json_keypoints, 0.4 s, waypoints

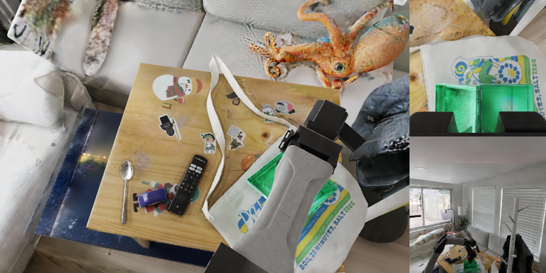R 417 -115 89, 32 -22 -92, -56 -83 1, 11. Camera 150 0 750, 42 14 -90, 31 -95 0
{"arm": {"points": [378.8, -87.7, 199.8, 425.7, -101.6, 89.1, 408.1, -127.5, 89.4]}}

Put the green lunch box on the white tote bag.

{"arm": {"points": [382.7, -88.4, 183.5, 424.5, -105.9, 71.9, 413.2, -122.4, 72.1]}}
